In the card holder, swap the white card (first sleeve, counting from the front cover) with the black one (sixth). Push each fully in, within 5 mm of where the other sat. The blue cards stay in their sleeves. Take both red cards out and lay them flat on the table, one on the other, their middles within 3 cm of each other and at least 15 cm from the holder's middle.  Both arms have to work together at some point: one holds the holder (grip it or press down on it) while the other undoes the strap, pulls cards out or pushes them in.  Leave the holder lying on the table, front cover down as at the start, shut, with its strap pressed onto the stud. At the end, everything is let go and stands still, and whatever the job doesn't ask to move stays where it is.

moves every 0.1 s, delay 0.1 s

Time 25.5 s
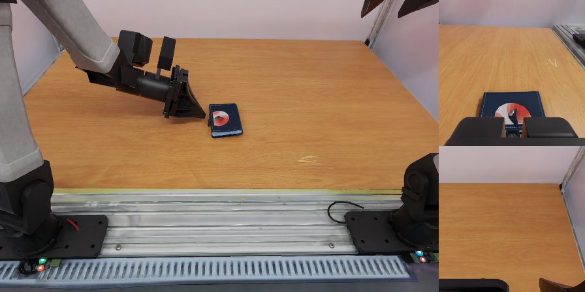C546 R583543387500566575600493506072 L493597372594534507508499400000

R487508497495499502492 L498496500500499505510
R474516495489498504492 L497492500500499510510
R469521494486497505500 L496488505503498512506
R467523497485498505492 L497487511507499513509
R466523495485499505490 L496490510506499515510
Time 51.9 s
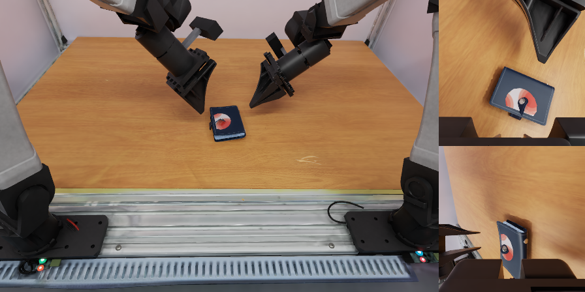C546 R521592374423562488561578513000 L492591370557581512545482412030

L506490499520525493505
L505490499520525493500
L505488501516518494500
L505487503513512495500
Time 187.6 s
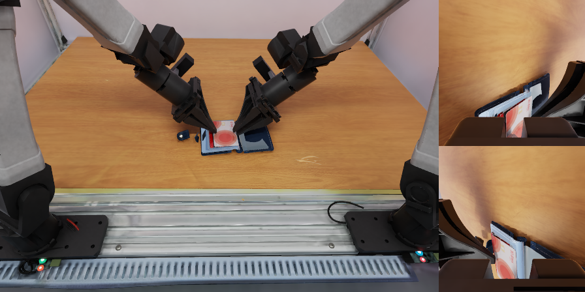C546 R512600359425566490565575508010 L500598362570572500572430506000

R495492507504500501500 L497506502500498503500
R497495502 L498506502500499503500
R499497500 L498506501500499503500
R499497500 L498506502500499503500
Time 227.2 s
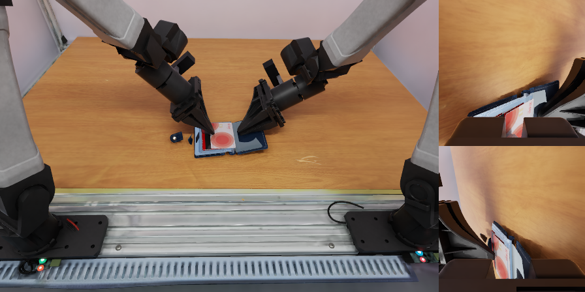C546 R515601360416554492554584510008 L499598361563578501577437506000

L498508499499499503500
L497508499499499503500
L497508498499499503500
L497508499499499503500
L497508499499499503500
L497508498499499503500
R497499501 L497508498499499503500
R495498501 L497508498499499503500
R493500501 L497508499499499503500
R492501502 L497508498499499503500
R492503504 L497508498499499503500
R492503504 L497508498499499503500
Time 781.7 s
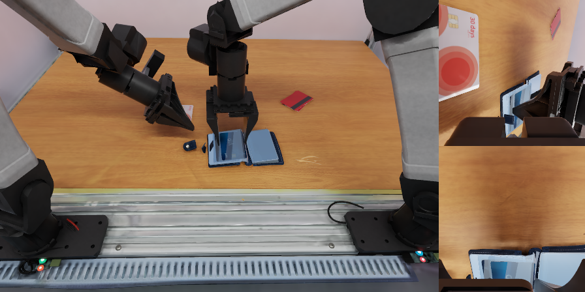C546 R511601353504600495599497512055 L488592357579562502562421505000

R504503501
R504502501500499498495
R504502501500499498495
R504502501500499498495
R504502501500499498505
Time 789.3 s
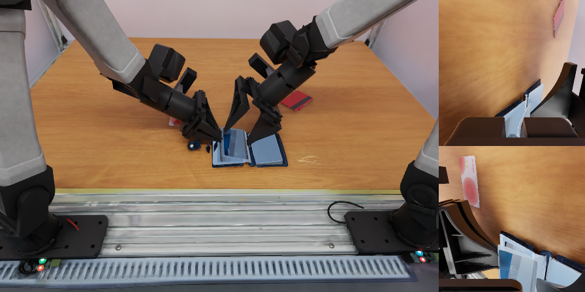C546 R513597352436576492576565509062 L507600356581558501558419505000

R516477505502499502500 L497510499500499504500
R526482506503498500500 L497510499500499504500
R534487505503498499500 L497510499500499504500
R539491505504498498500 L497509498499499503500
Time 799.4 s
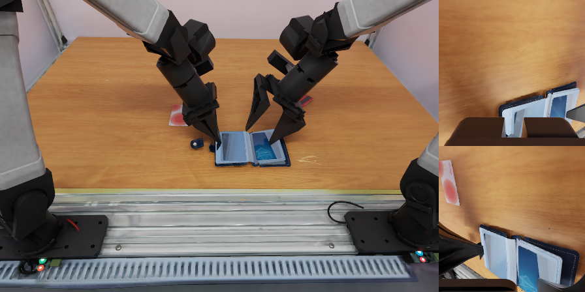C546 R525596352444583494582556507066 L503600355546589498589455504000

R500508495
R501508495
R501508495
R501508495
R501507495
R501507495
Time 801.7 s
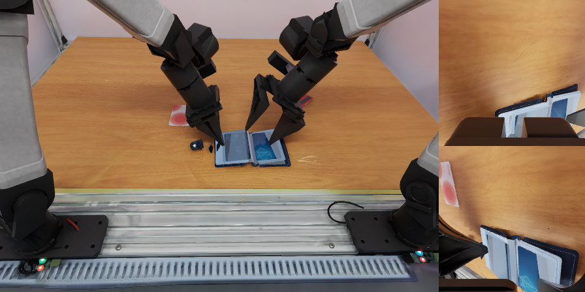C546 R525596353444583494583556505066 L505602355546589496589454505000

R501507495 L502508495498500503500
R501507495 L500508495498500503500
R501507495 L497508496498500503500
R501507495 L496508496499500503500
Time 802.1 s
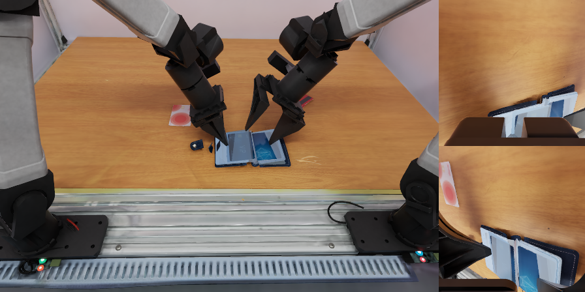C546 R525596353444583494583556505066 L507602355546589496589454505000

R501507495 L496508495499500503500
R501507495 L496508496499500503500
R501507495 L496508495498500503500
R501507495 L496508495499500503500
R501507495 L496508496499500503500
R501507495 L496508496499500503500
R501507495 L496508495498500503500
R501507495 L496508495498500503500
R501507495 L496508496499500503500
R501507495 L496508496499500503500
R501507495 L496508496499500503500
R501507495 L496508495498500503500
R501507495 L497505496499500502500
R501507495 L497502497
R501503496501499499500 L498500497500500501500
R500500497503499500500 L498498498501500501500
R499496498503499497500 L495495499502500498500
R497493499503498495500 L493492500502500494500
R496489501503499493500 L490488501502500491500
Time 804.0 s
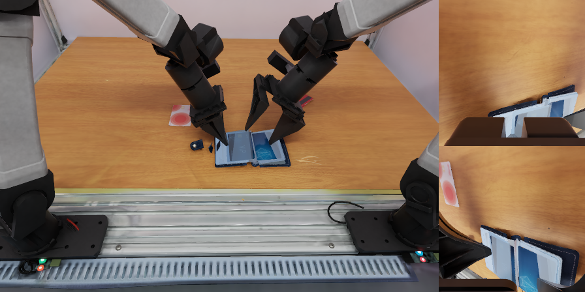C546 R525596352445583494583555506066 L507602355546589496589454505000

R495485503503499493500 L489485501501500489500
R491487510505500488500 L482481501501501485500
R487489515506501484500 L476478503502501482500
R485493516507501481500 L474474504503502479500
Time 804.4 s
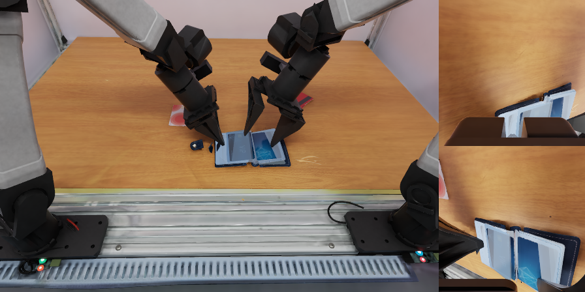C546 R524595349457590490590544508066 L504601355554584497584446506000

R487496516507502479500 L475472503503503477500
R488496517507503479500 L477471501503504476500
R488495517508503481500 L478472499503504477500
R491494517508503487500 L485475498504504481500
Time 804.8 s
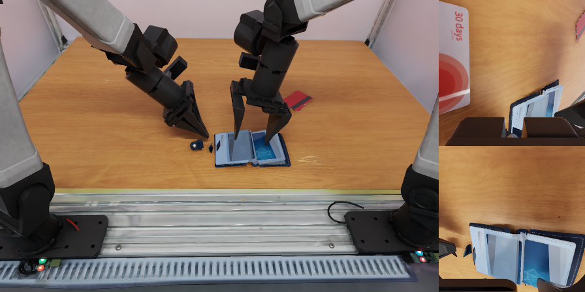C546 R520596349481598490597520511066 L495598358569573499573432509000

R490494516507503486500 L493478496504504486500
R489494515506503483500 L498481496504504490500
R487497514507502486500 L498483498504503493500
R488499514507502491500 L497485500505502494500
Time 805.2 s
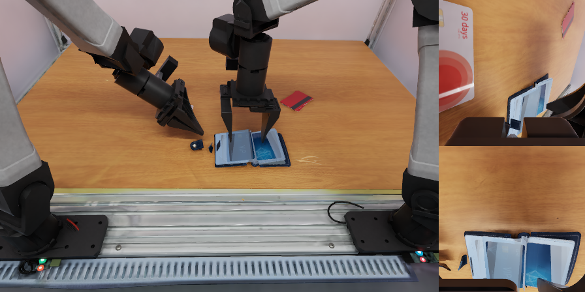C546 R517596350500600491599501511066 L493595357576565497565425508000

R494498512506502494500 L496486500505501495500
R494498512505502495500 L497489500504501497500
R493498510505501495500 L498494500
R491498509504501496500
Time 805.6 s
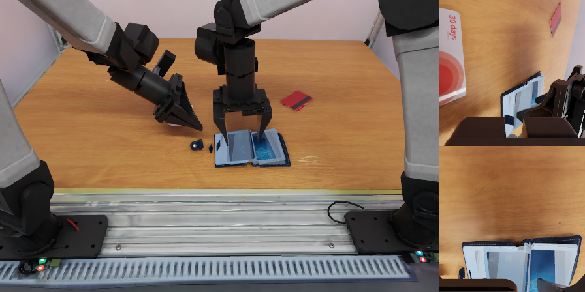C546 R517599352511599494599490511066 L493592357578562499562422504000

R492496509504501498500
R493493509504501501500
R494491509504501502500
R494491509504501502500
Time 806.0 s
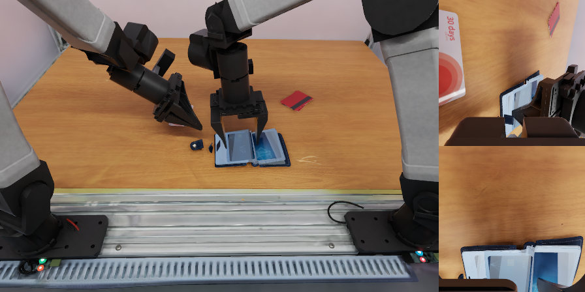C546 R516600351516599494598485511066 L492592357578562499562422503000

R494491509504501502500
R494491509504501502500
R495492507502501502500
R497494503
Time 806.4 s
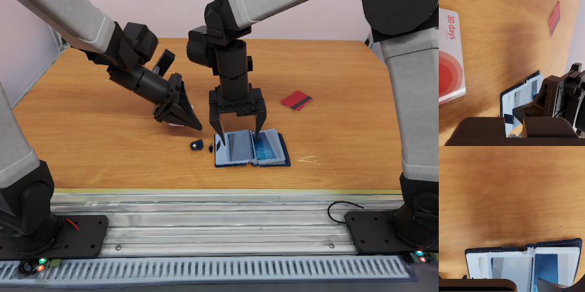C546 R515599353515599497598485510066 L492592357578562498562422503000

R498497501
R499498500
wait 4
R500501499
R500503499
R501505498499500499500
R502507497
R502509498498500498500
R503511497497500497500
R502511497497500497500
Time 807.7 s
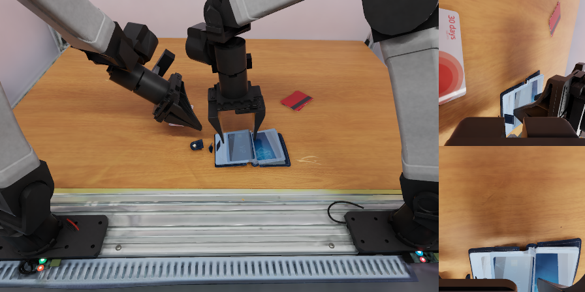C546 R515599353515599497598485510066 L492592357578562498562422503000

R501508498
R501505499
R501504499
R501505499
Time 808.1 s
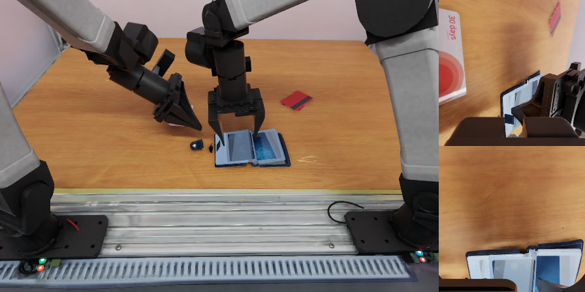C546 R515600353516599496598484510066 L492592357578562498562422503000

R501505499
R501504499
R501504499500500500495
R501504499500500500495
R502504498499500499494
R502503498
R502503498
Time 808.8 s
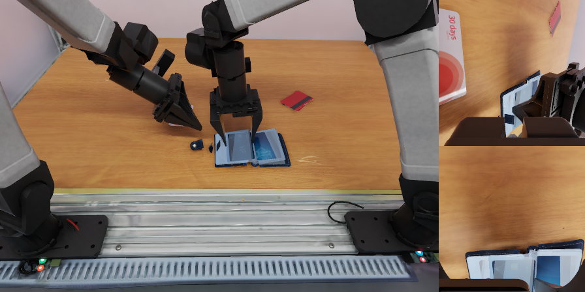C546 R515600353516599496598484510058 L492592357578562498562422503000

R502503498
R502503498499500499496
R502502499
R502502499
R502502499
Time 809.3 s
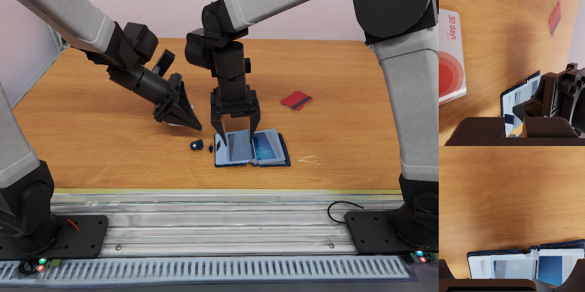C546 R514601353516599495598485509052 L492592357578562498562422503000

R502502499
R502502499
R502502499
R502502499
R502502500
R502502500
R502502500
R502502499
R502502499
R502501499
R502501499
R502502500
R502502500
R502502499
R502501499
R502501499
R502501499
R501502500
R502502500
R502502500
R502502499
R502501499
R501502499501499503500
R500503499503499506500
R501502498502499505500
R501502497500500503500
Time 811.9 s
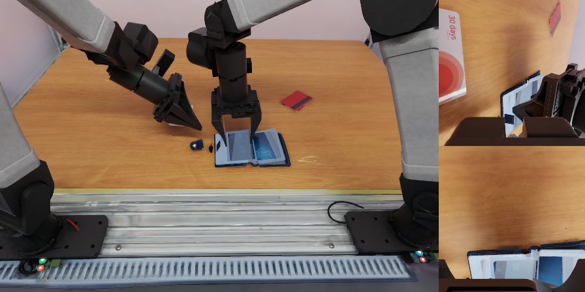C546 R515601353513599497599487510052 L492592357578562498562422503000

R500502498500500502495
R499502498500500502495
R499501498499500502495
R498502498499501502495
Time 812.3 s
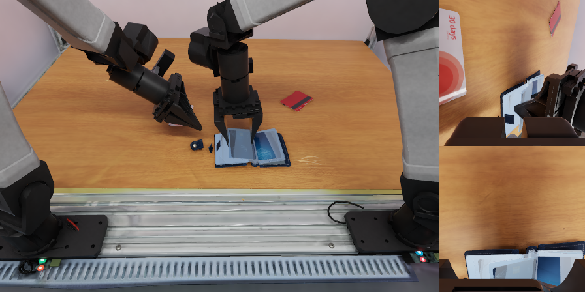C546 R515601353513599498599487510048 L492592357578562498562422503000

R497502498499501502495
R497502498500500502495
R497502498500500502505
R498502499
R498501499
R497501498
R497502498
R498502498
R498502499
R498502498
R498502498
R497502498
R498502498
R498502499
R498502498
R498502498
R498502498
R498502498
R498502498
R498500499499501507500
R498499499499501512500
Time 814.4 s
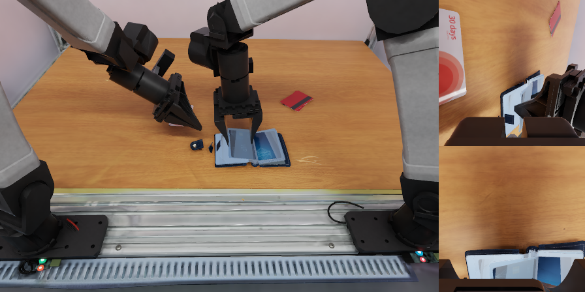C546 R515601353513599498599488510047 L492592357578562498562422503000

R499497498499500515500
R499496498498500516500
R498496498498500518500
R498495497498500521500
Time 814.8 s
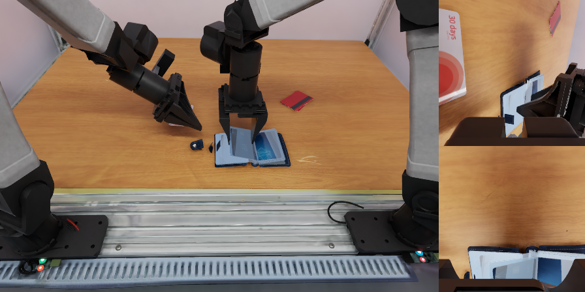C546 R516600353499600498599501510047 L492592357578562498562422503000

R498495497498500523500
R498495497498500523500
R498495497497500523500
R498495497498500523500
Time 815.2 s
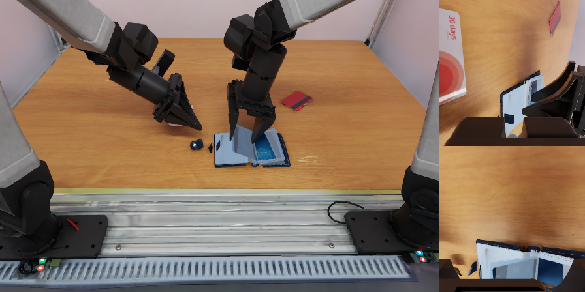C546 R516599353475597497596525510047 L492592357578562498562422503000

R498495497498500523500 L507504498500500498500
R498496496498499522500 L513508497500500497500
R498497496498499515500 L517513492498500496500
R498499497499499508500 L518521483494501497500
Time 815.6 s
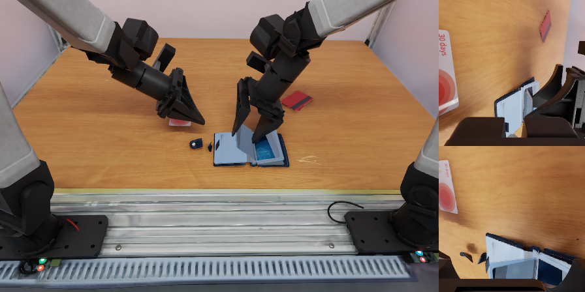C546 R516598353452588496588548507047 L495590361581559504559419498000

R498500498500499503500 L518526479490501499500
R498501498 L518527480489501500500
R498501498 L518525482491500501500
R498501498 L516524484492500502500
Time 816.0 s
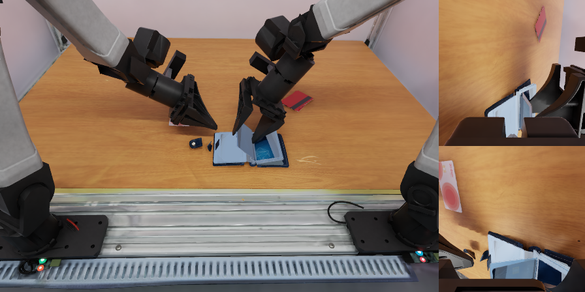C546 R516598353449586495586551507047 L502593359583555503555417497000

R498501498 L511523485492500503500
R498501498 L509521487493499503500
R498501498 L508518489494499503500
R498501498 L508516489494500503500
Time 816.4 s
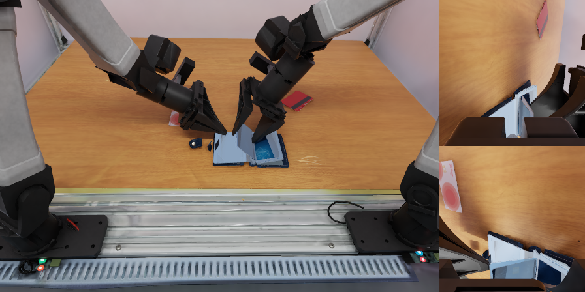C546 R516598353449586495586551507047 L506595358584554502554416499000

R498501498 L507517489494500503500
R498501498 L508516491496500503500
R498501498 L509514493497500503500
R498501498 L508513493497500503500
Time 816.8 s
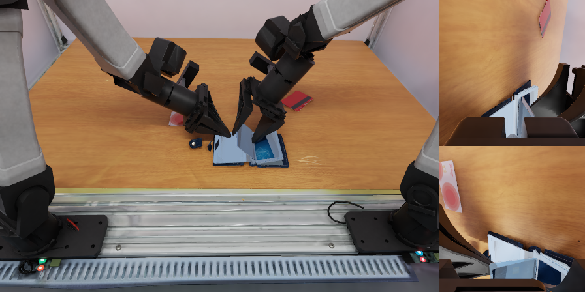C546 R516598353449586495586551507047 L509597357584555501555416501000

R498501498 L506512495497500502500
R498501498 L504511497
R498501498 L503511497
R498501498 L503511496
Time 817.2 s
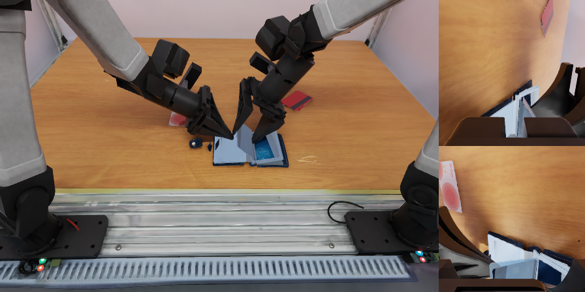C546 R516598353449586495586551507047 L510597356583555501555417503000

R498501498 L503510496
R498501498 L503510496
R498501498 L502508496
R498501498 L501504498
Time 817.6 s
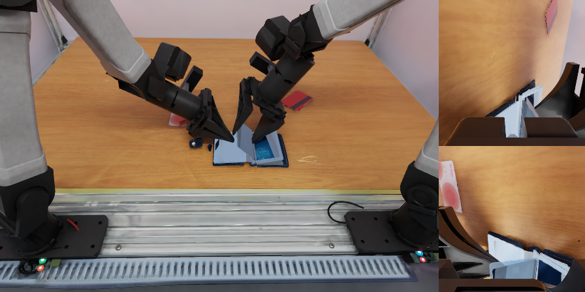C546 R516598353449586495586551507047 L510599355583556500556417503000

R498501498
R498501498
R498501498
R498501498
R498501498
R498501498502499500514
R499500498
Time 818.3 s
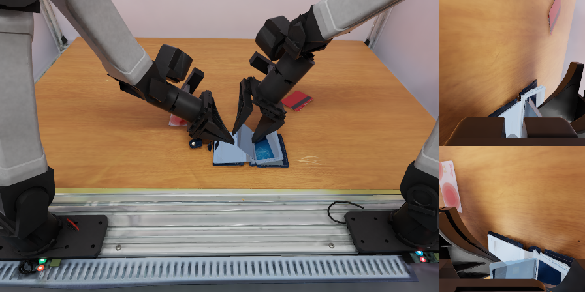C546 R516598353449586495586551507048 L510600355582557499557418504000

R499499498501499500507
R501500498
R505492499
R509484499
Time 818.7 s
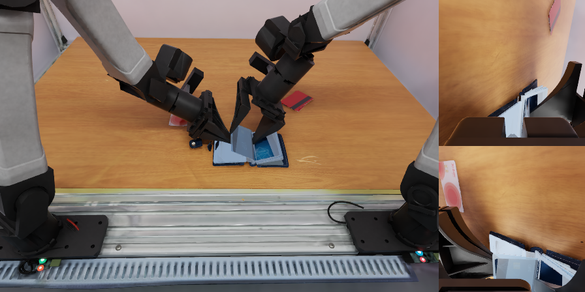C546 R516598353448585495585552507056 L510600355582557499557418504000

R513477500
R513470501504499501500
R522467507507499503500
R529465512509499505500
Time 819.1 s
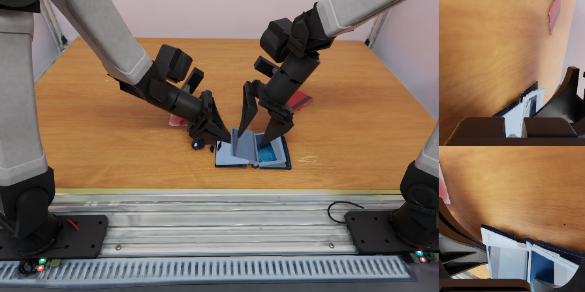C546 R521597350453587488588548503056 L510600355582557500557418504000

R534464514510499506500
R535467510510497506500
R535468507510496506500
R534469506510496506500
